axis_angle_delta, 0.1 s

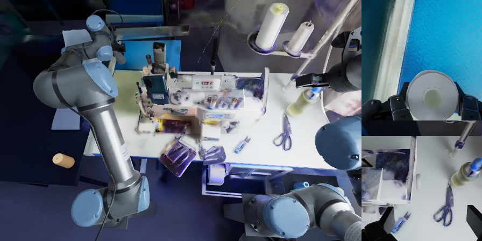R 368 -395 448, 46 -2 -89, -1 -100 2, 88. L 867 445 98, 34 5 -94, 15 -99 0, 54. Camera 14 -31 929, 43 7 -90, 4 -100 -6

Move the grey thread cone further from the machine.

left position: 4.3 -0.7 -3.1; rotation: 0.37 0.85 -0.39 0.2; gripper: 3.6
